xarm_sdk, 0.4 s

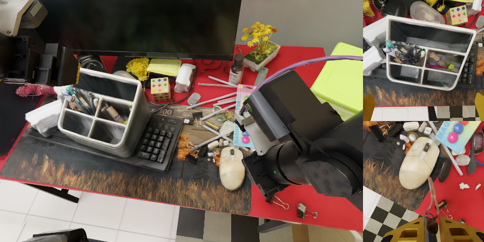R 210 -98 155, 27 11 -95, 53 -85 5, 9. L 279 298 302, 45 -1 -89, 0 -100 1, 93. Camera 56 -1 558, 50 15 -85, 15 -98 -8
right.set_servo_cartesian([209.5, -97.7, 155.5, 176.9, -17.0, 33.0])
right.set_gripper_position(85)
left.set_servo_cartesian([279.2, 298.1, 302.0, 179.5, -26.8, 0.2])
left.set_gripper_position(850)

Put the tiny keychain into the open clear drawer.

right.set_servo_cartesian([238.1, -136.5, 194.8, 177.7, -25.8, 8.4])
right.set_gripper_position(39)
left.set_servo_cartesian([279.1, 298.1, 302.1, 179.4, -26.8, 0.2])
